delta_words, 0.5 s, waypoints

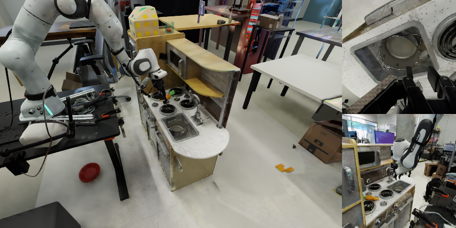R -43 638 921, 30 93 -19, 6 17 98, 30. Camera 786, 0 63 78, 100 1 0

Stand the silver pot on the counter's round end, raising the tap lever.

R right 91 down 101 near 7 tipnear 3 cw 7 tipright 7 close 1
